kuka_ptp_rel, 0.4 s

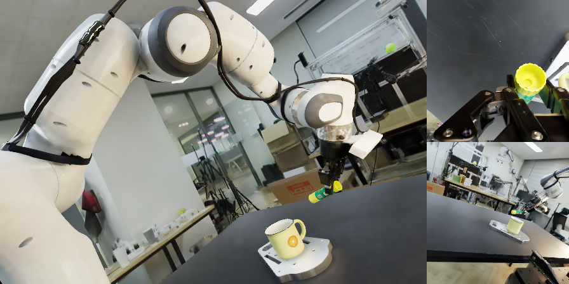R joints -40 55 29 -86 9 130 -110, 685 -106 137, 8 50 -86, -99 13 -2, 29. Camera -60 -474 378, 71 70 6, 65 -62 -44

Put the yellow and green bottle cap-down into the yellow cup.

PTP_REL {A1 19.24, A2 -15.60, A3 -11.00, A4 -11.59, A5 -18.46, A6 0.20, A7 25.90}
GRIP(0.1)
